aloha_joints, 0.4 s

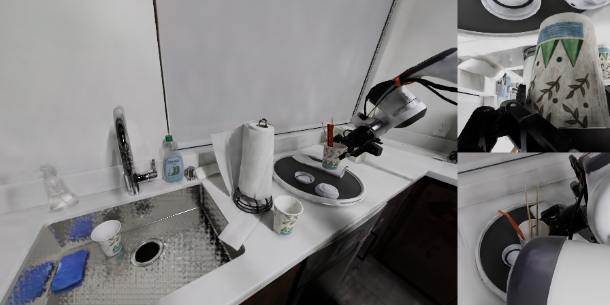R joints -34 23 2 -105 50 97 -133, 566 -124 188, 14 81 -57, -98 18 1, 77. Camera 143 555 473, 83 -36 -42, -38 -92 5
[-0.586, 0.401, 0.028, -1.829, 0.874, 1.685, -2.324, 0.88]

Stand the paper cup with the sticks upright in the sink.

[-0.522, -0.024, 0.087, -2.338, 0.964, 1.813, -2.363, 0.89]
